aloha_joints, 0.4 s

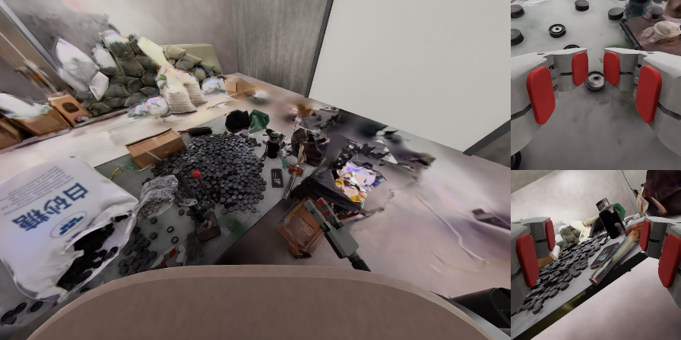R joints -100 88 -132 13 18 93 -155, 456 -307 132, 92 39 10, 38 -76 -53, 106. L joints -29 -64 149 -126 -82 -70 86, 245 389 46, 79 15 -60, 16 -99 -3, 21. Torso joints 94. Base. Camera 76 1 823, 66 1 -75, 0 -100 -1
[-0.511, -1.121, 2.608, -2.190, -1.439, -1.229, 1.503, 0.20, -1.738, 1.531, -2.308, 0.229, 0.319, 1.620, -2.713, 1.00, 0.094, 0.000, 0.000, 0.000]

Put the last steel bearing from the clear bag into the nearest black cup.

[-0.546, -1.121, 2.598, -2.158, -1.474, -1.227, 1.487, 0.20, -1.738, 1.531, -2.308, 0.229, 0.319, 1.620, -2.713, 1.00, 0.094, 0.000, 0.000, 0.000]
